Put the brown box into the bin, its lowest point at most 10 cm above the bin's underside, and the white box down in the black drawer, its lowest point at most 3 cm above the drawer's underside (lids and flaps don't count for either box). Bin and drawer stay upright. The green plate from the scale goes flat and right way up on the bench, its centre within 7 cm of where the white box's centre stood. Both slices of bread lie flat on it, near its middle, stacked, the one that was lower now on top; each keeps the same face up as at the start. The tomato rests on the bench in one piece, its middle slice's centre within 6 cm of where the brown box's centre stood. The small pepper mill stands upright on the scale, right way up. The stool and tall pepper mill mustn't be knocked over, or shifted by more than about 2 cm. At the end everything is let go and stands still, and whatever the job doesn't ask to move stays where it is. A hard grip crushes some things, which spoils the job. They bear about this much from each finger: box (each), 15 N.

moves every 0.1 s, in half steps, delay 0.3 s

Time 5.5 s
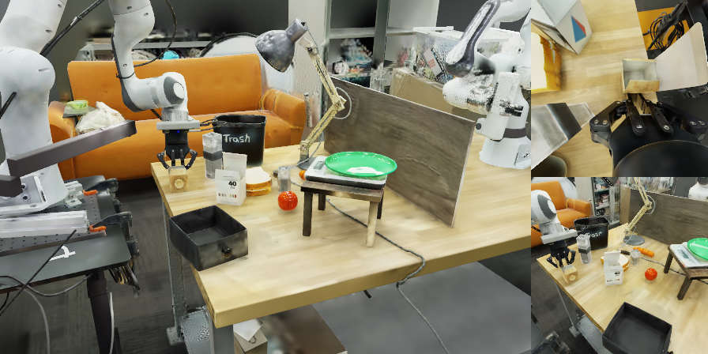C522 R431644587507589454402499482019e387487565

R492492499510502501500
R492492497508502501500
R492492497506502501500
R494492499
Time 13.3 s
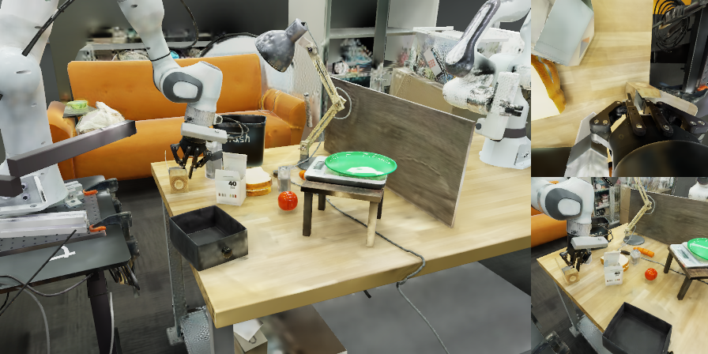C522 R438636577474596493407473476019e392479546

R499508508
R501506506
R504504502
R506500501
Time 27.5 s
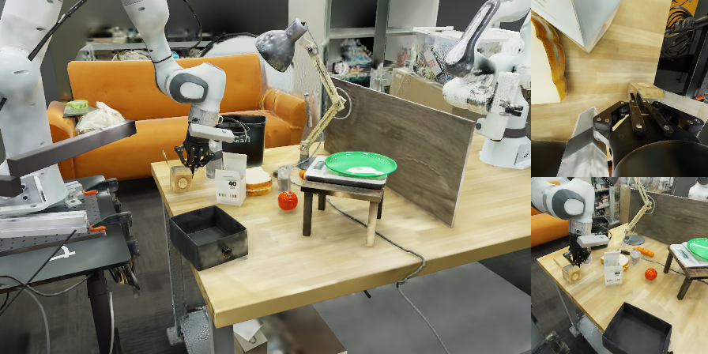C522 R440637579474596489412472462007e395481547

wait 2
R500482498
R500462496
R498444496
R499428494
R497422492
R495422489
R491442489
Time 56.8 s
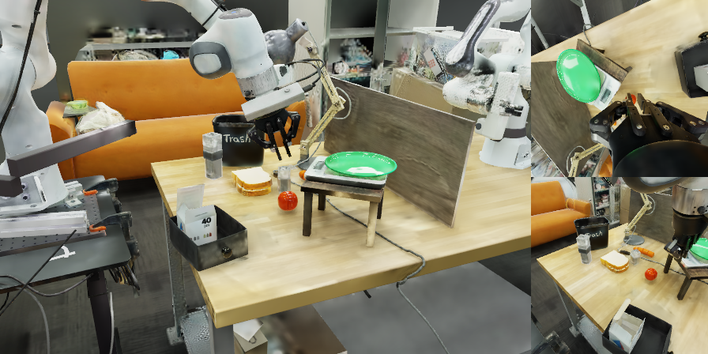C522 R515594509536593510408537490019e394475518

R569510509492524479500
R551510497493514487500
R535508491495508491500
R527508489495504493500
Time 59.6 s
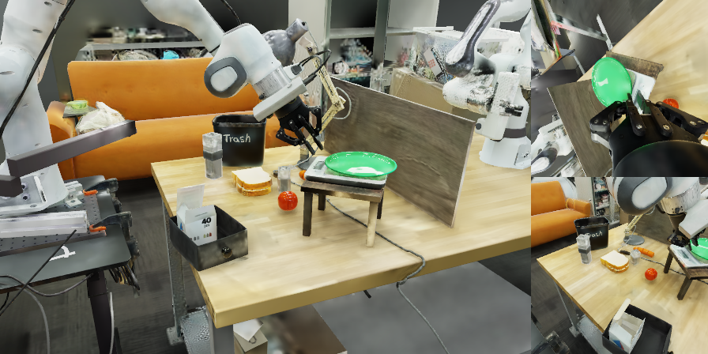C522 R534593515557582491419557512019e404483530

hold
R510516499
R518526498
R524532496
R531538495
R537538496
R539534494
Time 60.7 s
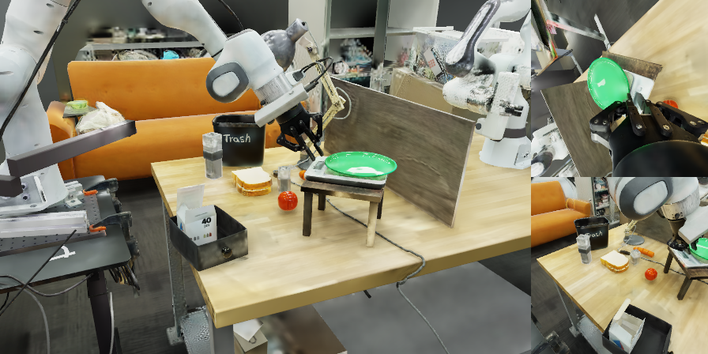C522 R535598514555583491418556512019e406485530

R534526497
R532522497
R528516497
R526514497
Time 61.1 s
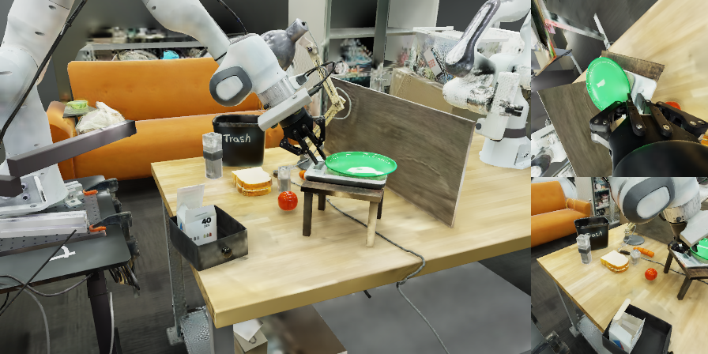C522 R536600514555583491418556512019e408487530

R524512496
R524512498
R520512498
R516510498498498496481
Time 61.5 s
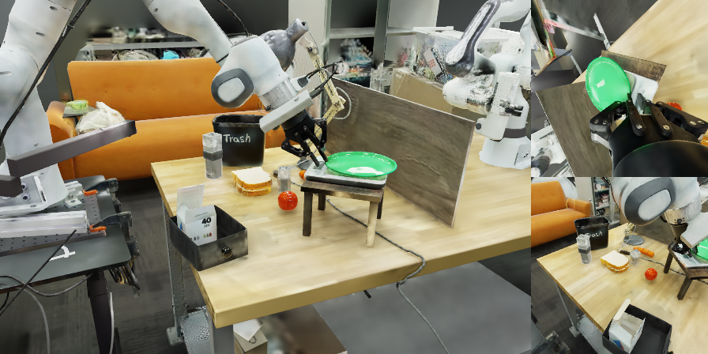C522 R537601514555583491418556512019e409488530

R510504499498498496481
R504502500500498498485
R496506502500500502492
R494508501500500502493
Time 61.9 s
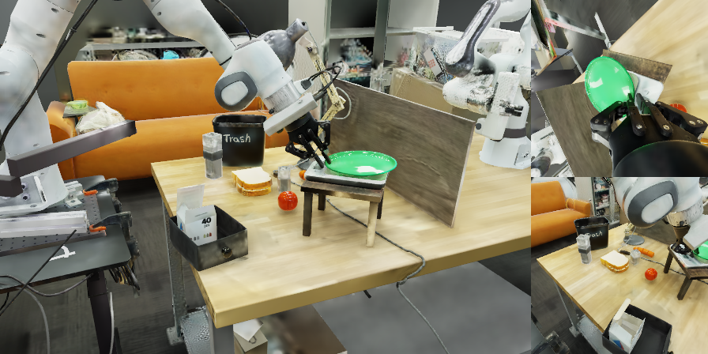C522 R540602514556582492419557512012e411490529

R494508501500500502493
R494508501
R494508501
R494508501
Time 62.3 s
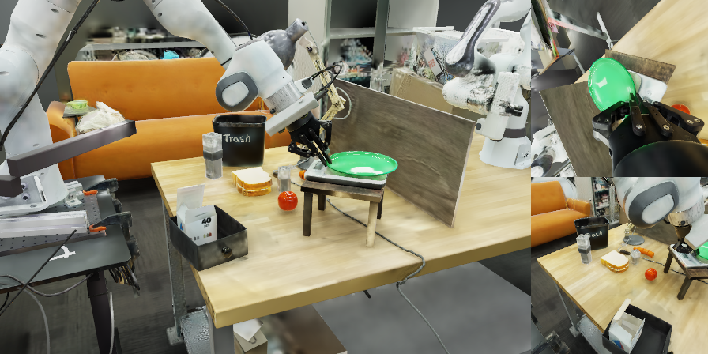C522 R541601513557582492419558512007e411490529

R494508501
R494508501
R494508501
R494508501
R494508501
R494508501
R494508501
R494508501
R494508501
R496478502
R498450502
R500416500
R502384500
R481358510502504502494
R458346520502506502495
R407374541504514502500
R364412557504520504500
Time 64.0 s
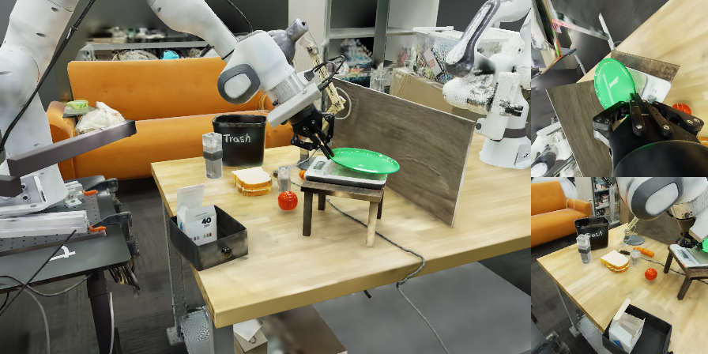C522 R543594513558581491419558510005e408488531

R330450569506524505500
R324474571508524505500
R354486554510520503498
R369492547512518501498
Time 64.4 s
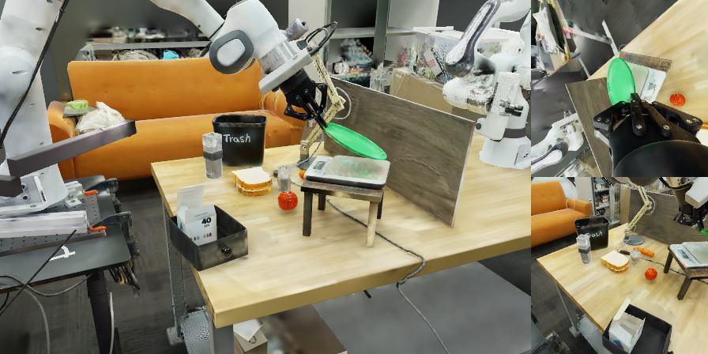C522 R536578519558581486420559513003e397479536

R396494532512516499498
R400492532512514499498
R408494535512514499498e428464457
R399508544512514499498
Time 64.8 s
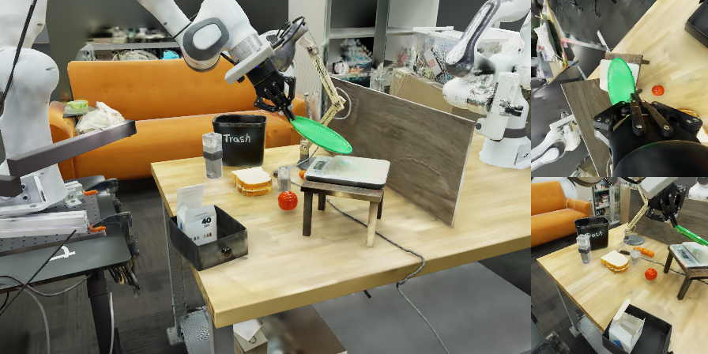C522 R517576528555581480421558519003e382472543

R409518541514512501498
R390534551514516503498
R380558556514518505498
R369576559510522503498
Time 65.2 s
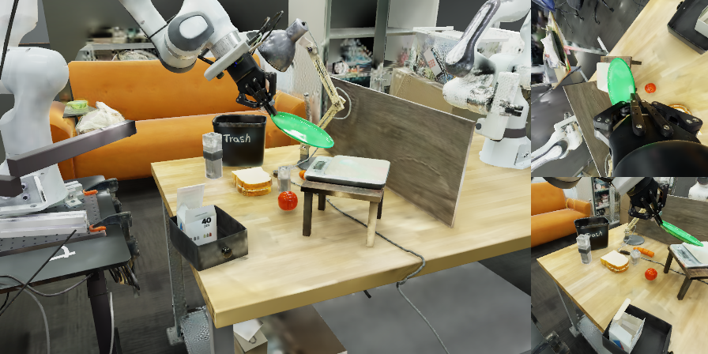C522 R505575532556580476424560523003e371469544

R372592555506524501498
R379596548502524498498
R385598543502524496498
R389598543503524494498
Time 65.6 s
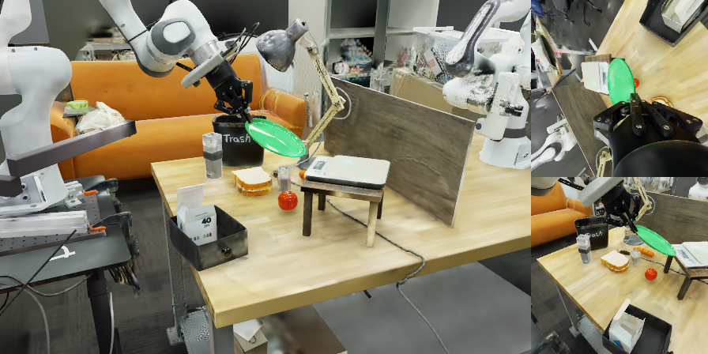C522 R488584542552582477424557531003e362468548

R391600545503524494498
R393600547503522494498
R397594548503522494498
R401590546505520494498
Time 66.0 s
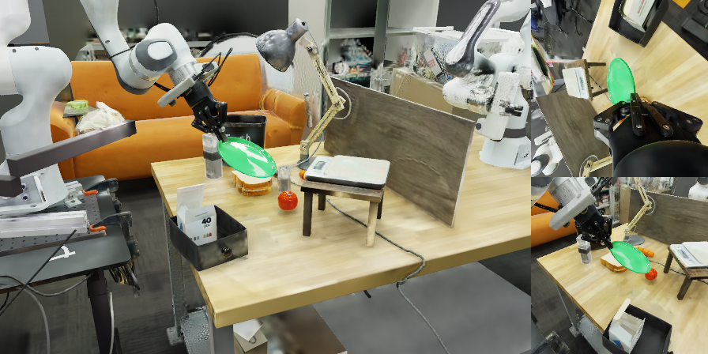C522 R470600550548583471426556538003e354474562

R422570538505518494498
R441554530507514495498
R466530519507512495498
R483512512508508497498
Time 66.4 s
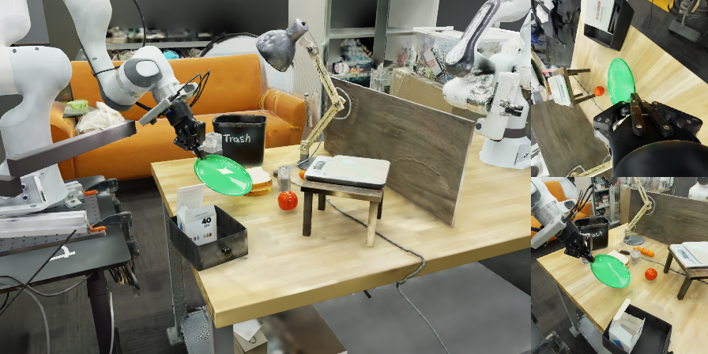C522 R454615557546582466430557543003e347481573

R493502509508506497498
R495498510510506499498
R493500509510506499498
R493500509510506499498
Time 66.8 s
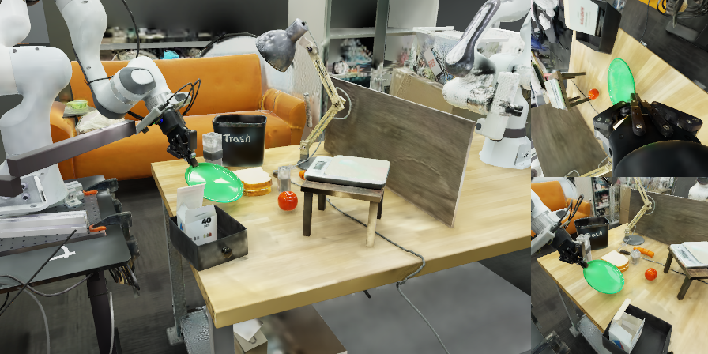C522 R449620559547580463433559544003e343486578

R491500509508504501498
R491500507506502503498
R491500505506502503498
R491500505
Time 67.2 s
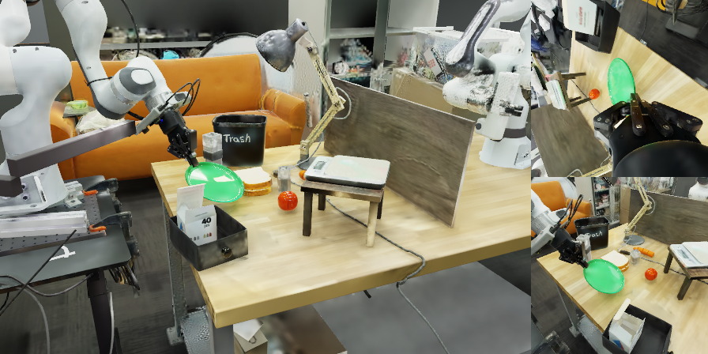C522 R449620559547580464434559547003e343486578

R494500501
R496498500
hold
hold
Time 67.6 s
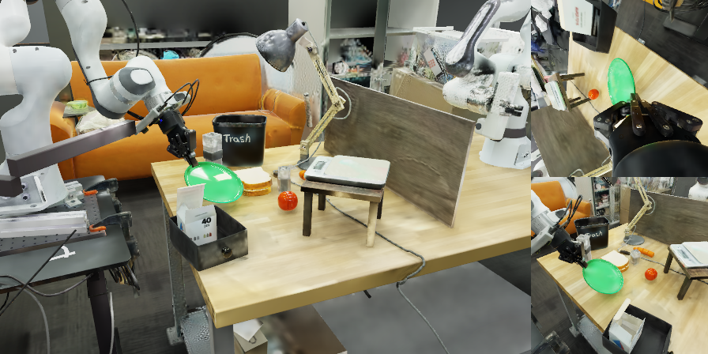C522 R448620560547581465435558549003e343486577

hold
hold
hold
R509522495
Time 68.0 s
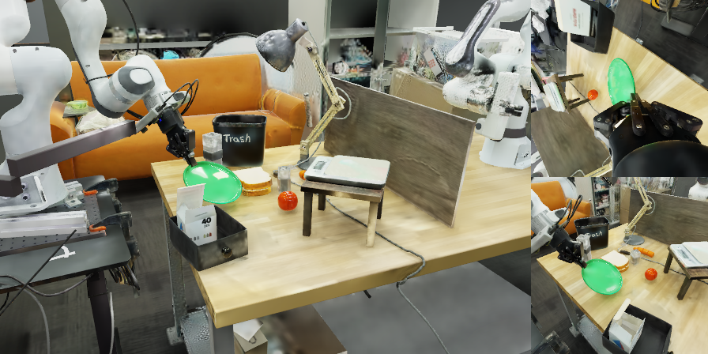C522 R448620560546582466435557550003e344484576

R515542489
R513564491
R515578491
R515580495
R512576497494502495498
R510562497494502495497
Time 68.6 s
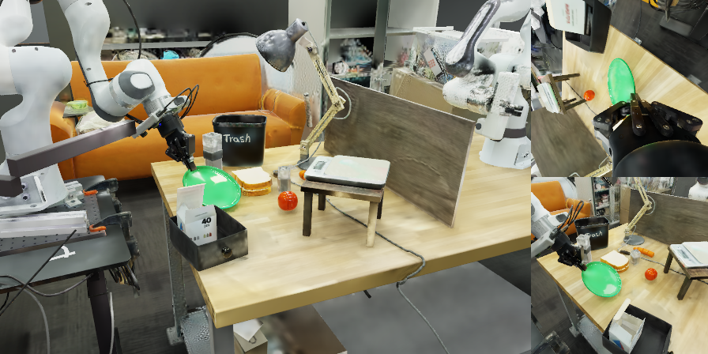C522 R447625560545583468433555550003e347486578

R507558495494502497497
R507554493
R505552492
R505548490
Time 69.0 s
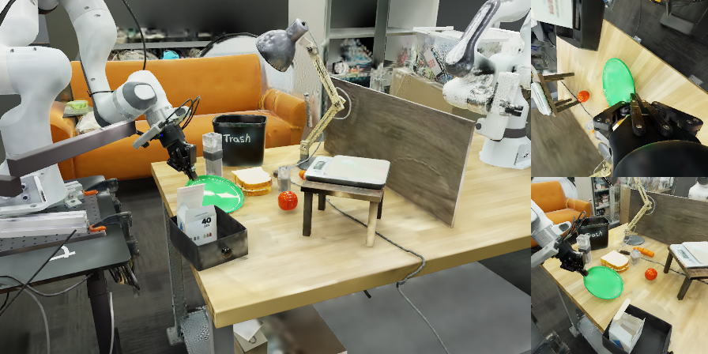C522 R447632561546583468433556549004e351493584

R505546490
R503546490
R503548490
R501548490
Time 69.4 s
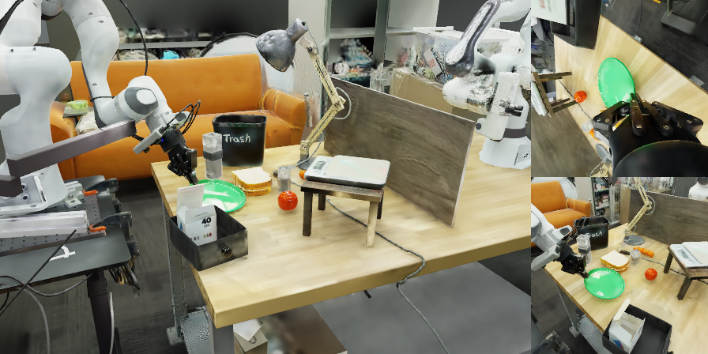C522 R448636562546582468433557548005e352497587

R501542488
R501538488
R501532488
R501530488
